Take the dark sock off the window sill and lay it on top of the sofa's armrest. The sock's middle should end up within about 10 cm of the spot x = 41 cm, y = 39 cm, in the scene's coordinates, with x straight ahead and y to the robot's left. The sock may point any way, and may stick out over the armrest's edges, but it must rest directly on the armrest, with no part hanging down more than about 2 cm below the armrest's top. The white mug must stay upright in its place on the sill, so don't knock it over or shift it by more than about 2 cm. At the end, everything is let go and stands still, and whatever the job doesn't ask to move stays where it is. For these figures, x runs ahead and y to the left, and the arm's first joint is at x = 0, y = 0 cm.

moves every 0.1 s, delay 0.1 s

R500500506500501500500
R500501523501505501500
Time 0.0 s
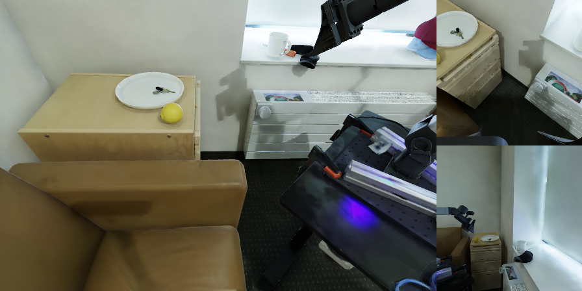C546 R575558401450568553573500568073

R502504549502511502500
R506511579503518502500
R515520602503522502500
R529527617504526502500
R545531626507528503500
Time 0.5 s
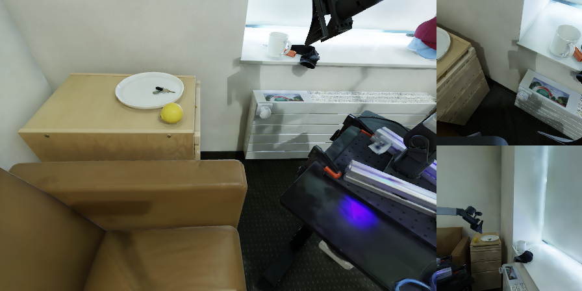C546 R580562430462566565586500551073

R561535626509529503500
R574540618509529503500
R581542604509527502500
R579541586508524502500
R568535564507519501500
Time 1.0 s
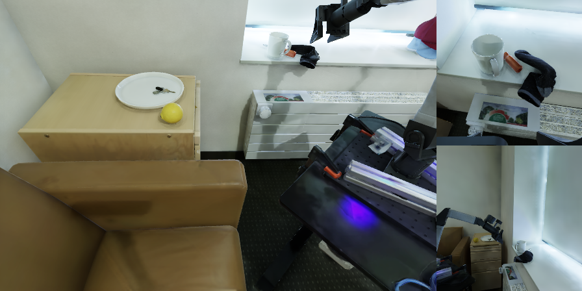C546 R613580476490559580599500512073

R546525542506513501500
R522514523504507500500
R506508512502504500500
R499507507
R499511505
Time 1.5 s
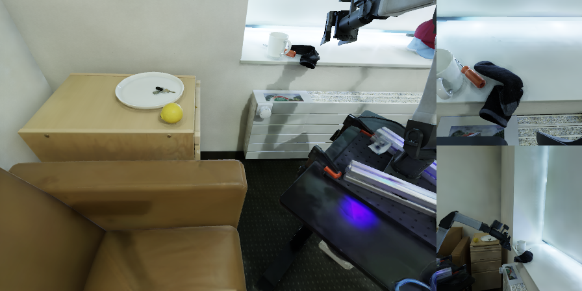C546 R623581484497554584600500504073

R499515502
R499517501
R499516500
R498512499
R499506499
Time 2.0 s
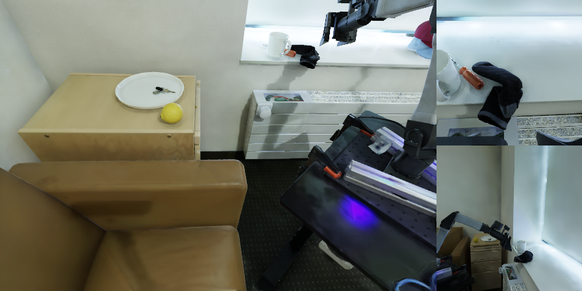C546 R623585485498556583600499503073

hold
hold
hold
R500504509500499500500
R500507519499498500500
R500511528
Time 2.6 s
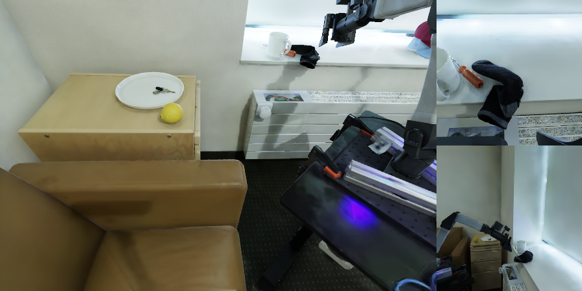C546 R622585487498555584600499503073

R500514528497498500500
R501519523495497500500
R501523519494497500500
R501527516493497500500
R502530514492496500500
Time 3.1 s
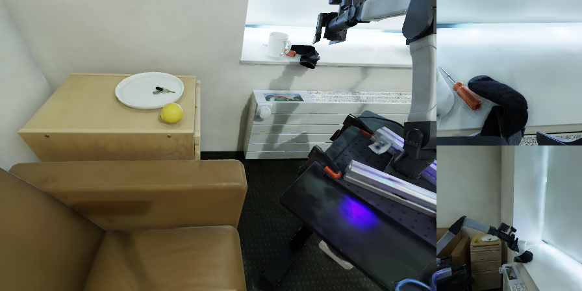C546 R621589501498552585600500503073

R502533513492496499500
R503534512493496499500
R504534508493497499500
R504532505493497499500
R505528503494497499500
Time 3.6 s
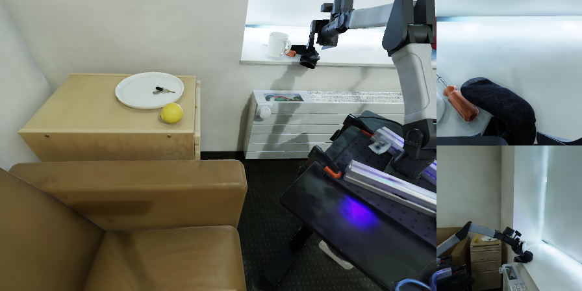C546 R620599509497554584600500503073

R505519500495497499500
R506516498495497499500
R506515499495497499500
R505515499495497499500
R505518498495497499500
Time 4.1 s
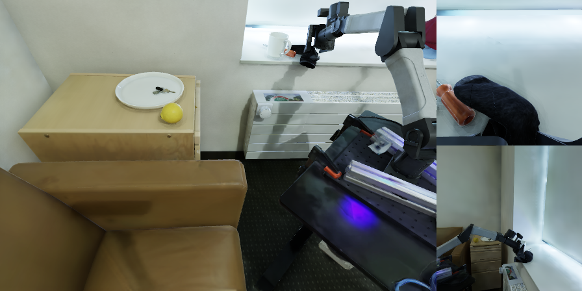C546 R619602512497554584600500503073

R506521496494497499500
R506522497494497499500
R506520497494497499500
R506519494494497499500
R506517492493497499500
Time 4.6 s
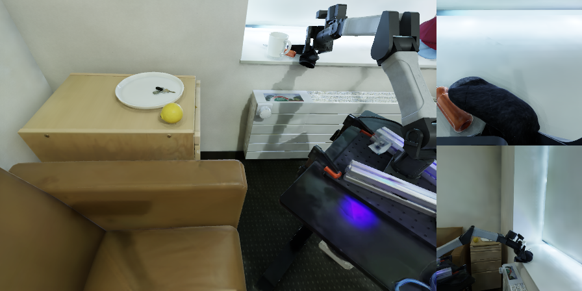C546 R619604514497554584600500504073

R506516491493497499500
R506516491493497499500
R506516492494497499500
R505514493494498500500
R504512494495498500500
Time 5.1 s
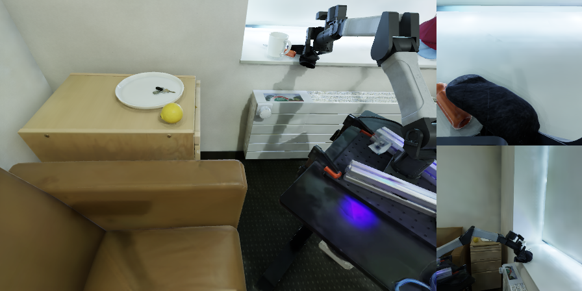C546 R620606513496556583600500505073

R503510495496499499500
R501508496
R500507496
R500506497
R500506497
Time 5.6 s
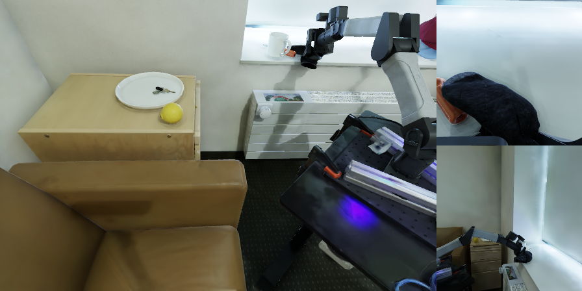C546 R621607512495557582600499507073

R500505497
R500505498
R500505498
R500505498
R500504498
R500504498
R499504498
R499504498
R499504498
R499504498
R499504498
R499504498
R499504499
R499504499
R500503499
R500503499
R500503499
R500503499
R500503499
R500503499
R500503499
R500502499
R500502499
R500502499
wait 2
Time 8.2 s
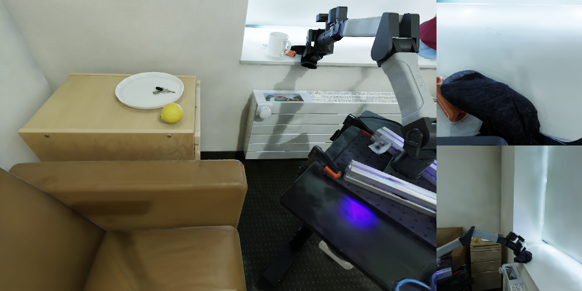C546 R621607512495558581600499507073

hold
hold
hold
hold
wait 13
R500499501501500501460
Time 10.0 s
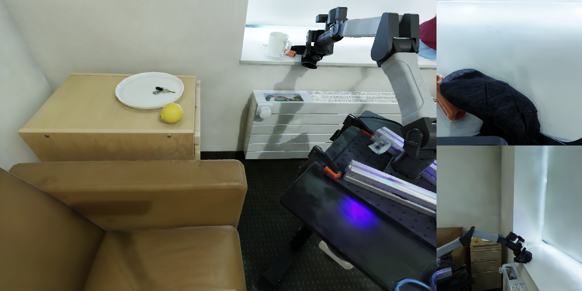C546 R621608512495558581600499507067

R500499501501500501460
R500499500501500500460
R500499500500500500460
R500498500500500500460
R500498500500500500460
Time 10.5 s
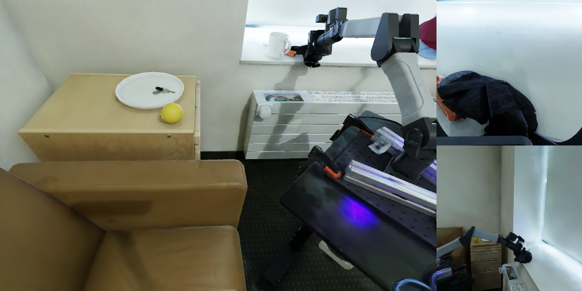C546 R621608512495558581600500507057

R500487498
R500476496
R500466494
R500456491
R501447488
R501438487
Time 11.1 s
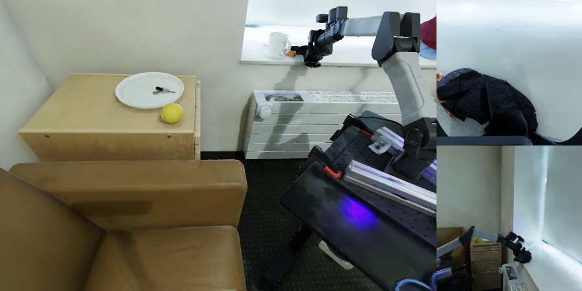C546 R621608509495562578600500507057

R501429488505500500490
R501421490508500501490
R500424499512500501490
R499428507514500501490
R499423508516500501490
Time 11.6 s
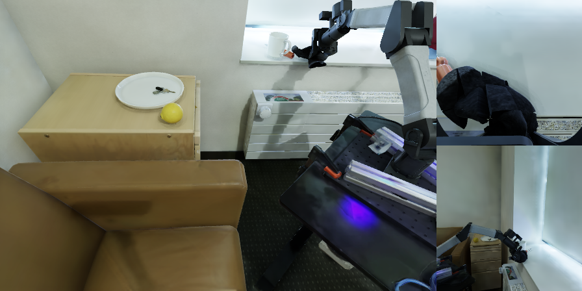C546 R622604500496570571600500507056

R499425510517500501490
R500424512517500501490
R499424517519500501490
R499427519519500501490
R499428519519500501490
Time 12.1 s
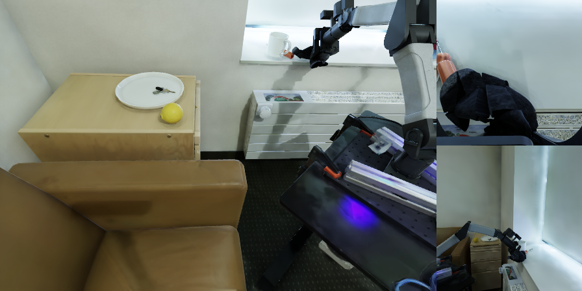C546 R622604498496571570600500507056

R499428519519500501490
R499431519518500501490
R499431511516500501490
R500439502513500501490
R501449492510500501490
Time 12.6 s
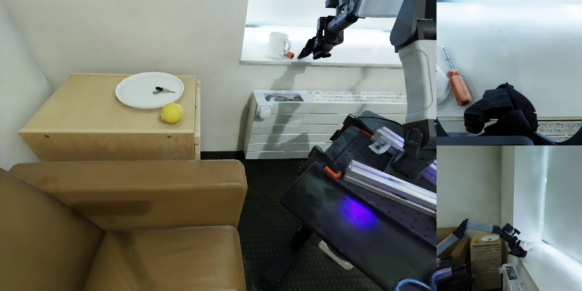C546 R622587499495563578600500507056

R502463483506500500490
R502476479503500500490
R502484478
R502486477
R502485477
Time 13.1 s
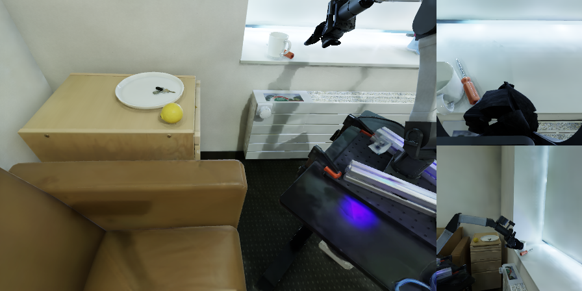C546 R622575489495561579600500507055

R502481477
R502481479504500500490
R501483482504500500490
R501488486503500500490
R501495493
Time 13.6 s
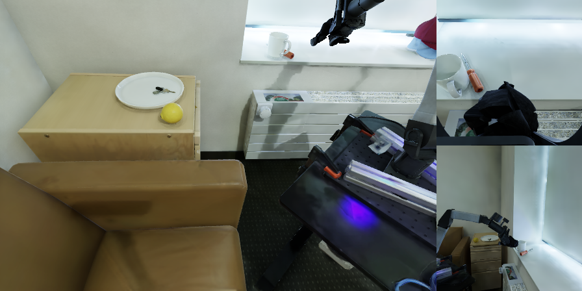C546 R623568479495560580600500507055

R501499495
R501501495
R501500494
R501497494
R500495495
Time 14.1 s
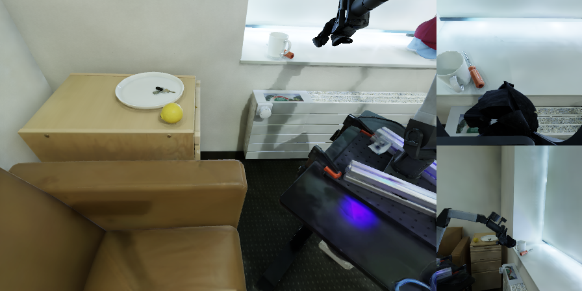C546 R623568475495560580600500507055

R501495495
R501496496
R501499498
hold
R500501503
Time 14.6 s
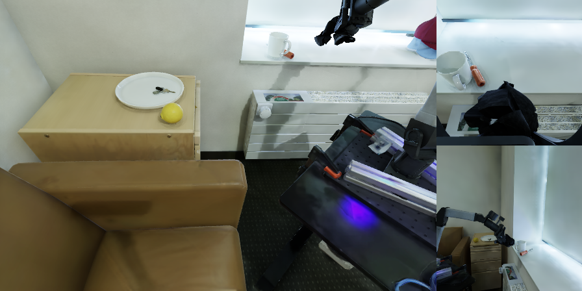C546 R624566472495560580600500507055

R500502503
R500502503
R500502503
R500501503
R500499502
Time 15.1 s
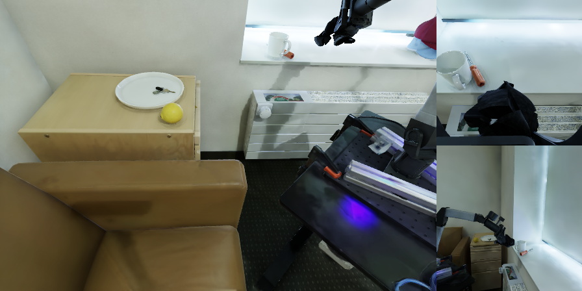C546 R624566473495559581600500507055

hold
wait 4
R495502500500499500490
R482502500500497500490
R461503499500493500490
R435504497500488500490
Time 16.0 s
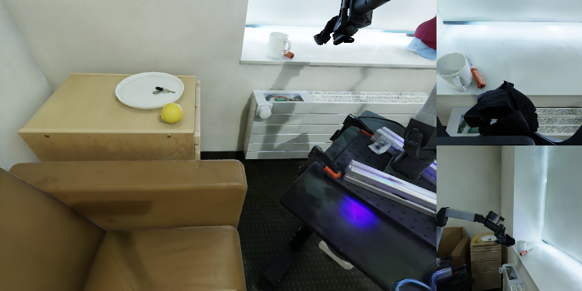C546 R621566473494558581600500508055

R409505493500483500490
R391506487500480500490
R379509479499478500490
R370510469499477501490
R365512454499476500490
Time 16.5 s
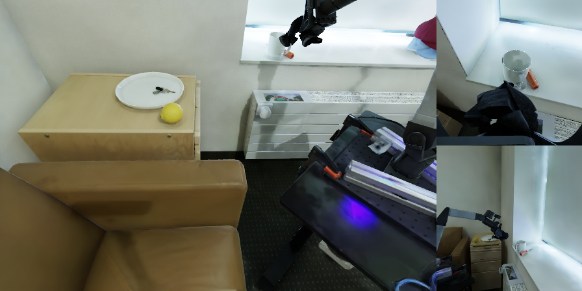C546 R576566464469557576592499539055

R362513437499474500490
R408511456499484500490
R410510446500483500490
R408511432500482500490
R393511407500478500490
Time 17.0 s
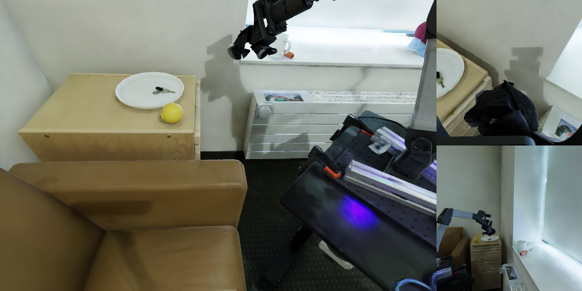C546 R532568438446558562575499566055

R415511423500482501490
R420512411499481501490
R432513408499482500490
R431514394500480500490
R433515376499478500490
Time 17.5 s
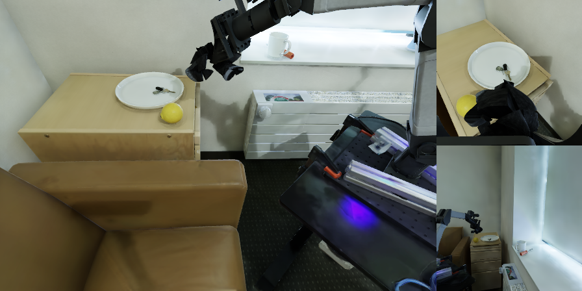C546 R499570397429557541550499587055

R454513411499484500490
R466512423499488500490
R475511436500491500490
R476510435500491500490
R479511432500490500490
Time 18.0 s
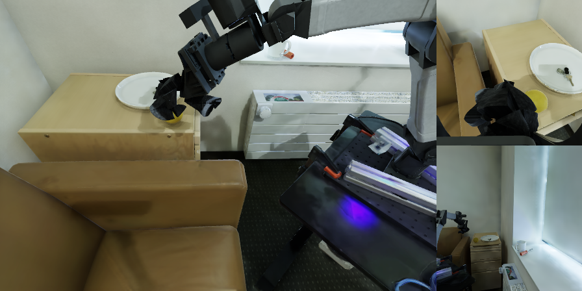C546 R485572359421557523527499596055

R483511448499492500490
R489510476
R491509499
R491508508500503500490
R491508507500503500490
